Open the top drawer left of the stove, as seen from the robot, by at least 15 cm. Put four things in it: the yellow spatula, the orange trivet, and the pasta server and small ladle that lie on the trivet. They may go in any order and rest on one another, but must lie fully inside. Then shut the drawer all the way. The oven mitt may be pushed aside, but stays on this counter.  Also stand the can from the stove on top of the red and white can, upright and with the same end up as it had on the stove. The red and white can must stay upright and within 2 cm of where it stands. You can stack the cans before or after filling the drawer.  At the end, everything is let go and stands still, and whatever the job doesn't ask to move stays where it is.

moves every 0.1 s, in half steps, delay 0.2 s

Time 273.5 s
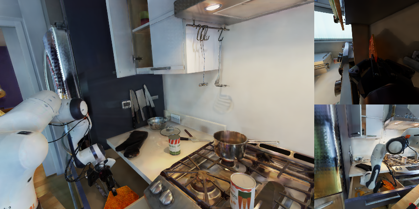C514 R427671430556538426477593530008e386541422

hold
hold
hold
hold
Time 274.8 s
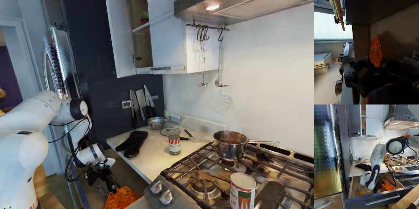C514 R426671430556538426477593530040e387539422

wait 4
R490500511510500507500
R481502524519500516500
R470502539532500525500
R462500546541500531500
R461484543543500535500
R462468537543500535500
R466438528543500535500
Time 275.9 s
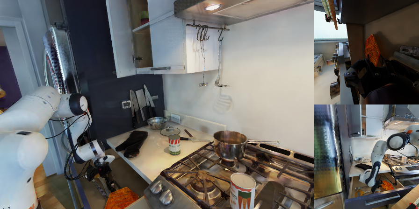C514 R422672438551555434466583544040e389530420

R472416522545498535500
R474398516545498535500
R476386513545496535500
R478390509541494534500
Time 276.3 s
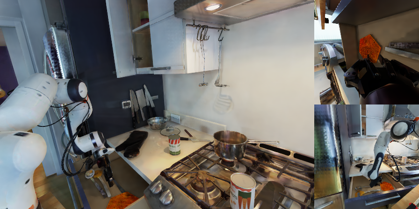C514 R418663444539575447456566561040e395512414

R477398506538494532500
R482432500527494522500
R485462495517494515500
R487488496508494511500
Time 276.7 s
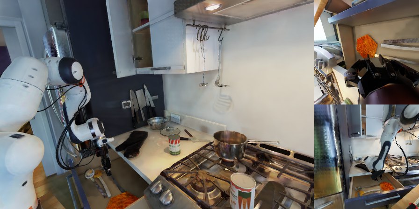C514 R416648446528588463449547572040e399495403

R487502500505494509500
R490508506504494506500
R493506510504494506500
R496504509502494505500
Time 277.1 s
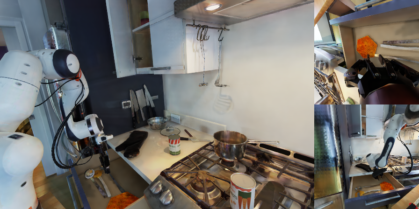C514 R415645445527590465447544573040e400490399

R499502506
R500502504
hold
hold
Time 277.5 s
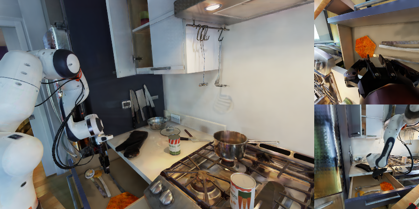C514 R415646446525591466444542572040e400490399

hold
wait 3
R471498506506502501495
R441496511510500503495
R442494509510500503500
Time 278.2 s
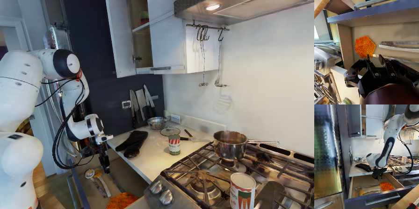C514 R414646446525591467444541572039e400490399

R429490508512502503494
R420486508514504503494
R412482511516504503495
R404480509516504503494
